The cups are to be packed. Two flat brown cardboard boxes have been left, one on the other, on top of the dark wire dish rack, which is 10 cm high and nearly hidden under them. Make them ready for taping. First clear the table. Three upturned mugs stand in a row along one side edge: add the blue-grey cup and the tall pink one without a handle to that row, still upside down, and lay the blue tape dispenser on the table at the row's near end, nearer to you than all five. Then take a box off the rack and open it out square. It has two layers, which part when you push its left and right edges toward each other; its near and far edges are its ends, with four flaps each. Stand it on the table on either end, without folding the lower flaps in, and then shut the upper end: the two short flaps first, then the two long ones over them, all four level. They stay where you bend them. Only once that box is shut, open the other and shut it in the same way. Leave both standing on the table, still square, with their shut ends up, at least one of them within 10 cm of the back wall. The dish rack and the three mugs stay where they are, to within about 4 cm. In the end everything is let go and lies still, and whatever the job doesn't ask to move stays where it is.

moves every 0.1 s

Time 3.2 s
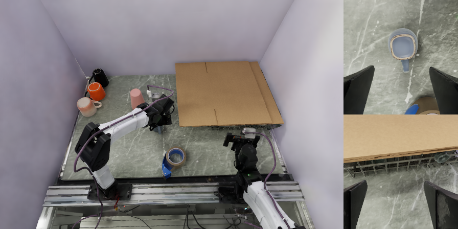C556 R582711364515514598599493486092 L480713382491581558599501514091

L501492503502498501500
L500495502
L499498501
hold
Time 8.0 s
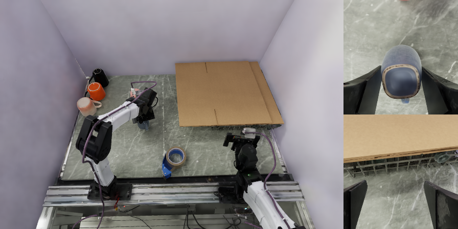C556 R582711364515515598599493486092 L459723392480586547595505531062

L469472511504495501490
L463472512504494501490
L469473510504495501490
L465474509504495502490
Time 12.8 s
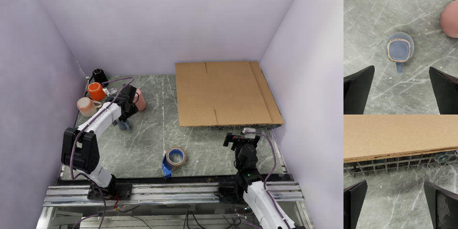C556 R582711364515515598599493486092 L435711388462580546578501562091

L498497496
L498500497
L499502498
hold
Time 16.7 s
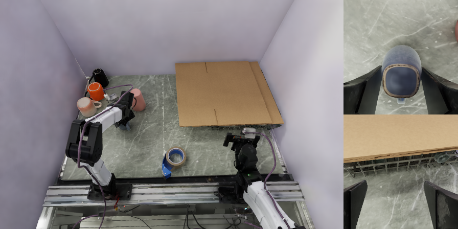C556 R582711364515515598599493486092 L430727393461580546578502562063

L484457497497497500490
L468449505501494500490
L455456510505491500490
L449465509506491501490
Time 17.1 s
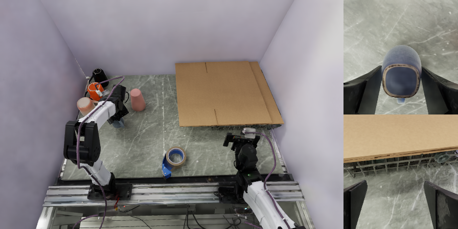C556 R582711364515515598599493486092 L421720392459583539574505567063

L453473508506492501490
L470476508505496501490
L470476511506496501490
L467476513507495502490
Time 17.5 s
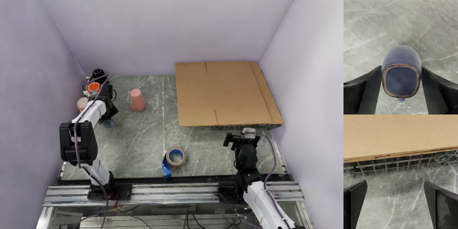C556 R582711364515515598599493486092 L409719392456583535568506573063

L459478514507493502490
L465480513507494502490
L464481515507493502490
L464483516507494502490
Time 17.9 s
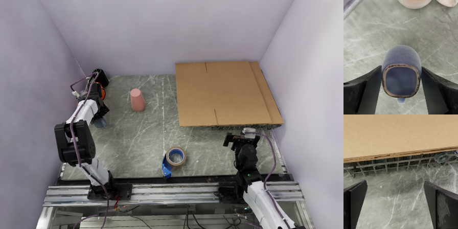C556 R582711364515515598599493486092 L398718391454583531562505578063

L458484518507492502490
L464484516507494503490
L464488515507493503490
L469491515507495504490
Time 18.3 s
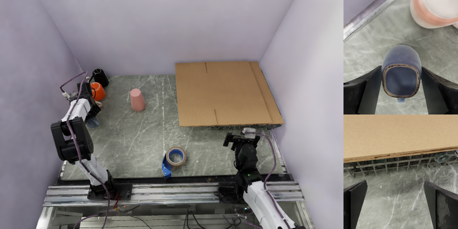C556 R582711364515515598599493486092 L387719391451583527555505583063

L471493517507495503490
L476491518507497503490
L482492516507498504490
L490493516508499504490
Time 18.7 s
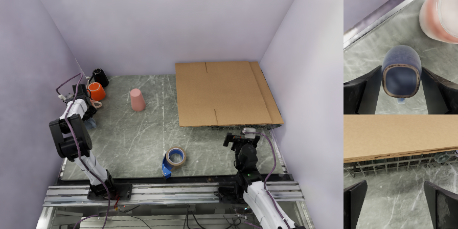C556 R582711364515515598599493486092 L381722391450583525552505585063

L494495516507500504490
L496499513506500503490
L497503508504500502490
L498503506503500502490
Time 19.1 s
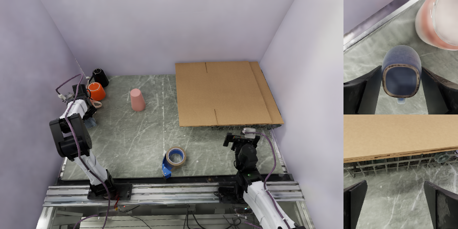C556 R582711364515515598599493486092 L380724393449582528552503586063

L498502506503500502490
L498501507504500503490
L498502507504500503490
L498501506503500503490
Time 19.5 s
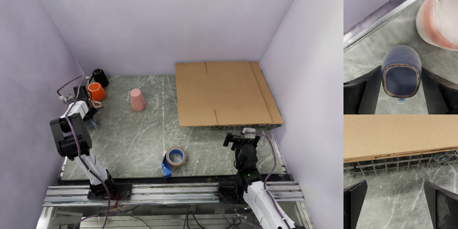C556 R582711364515515598599493486092 L380726393450582528552503586063

L497498507503500502490
L497495507503500503490
L497494507504500503490
L498494506503500503490
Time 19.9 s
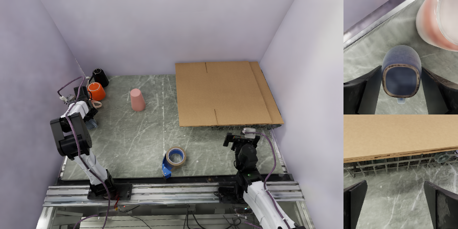C556 R582711364515515598599493486092 L380727393449582528552503585063

L498494506503500502490
L498494505503500502490
L498495504
L499495503
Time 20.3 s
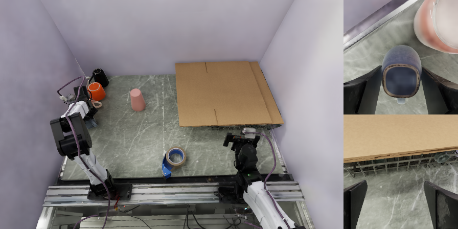C556 R582711364515515598599493486092 L380726394449581530552502585063

L499496501
L500497500
L500497499
L500497499
L500497499
L500497499
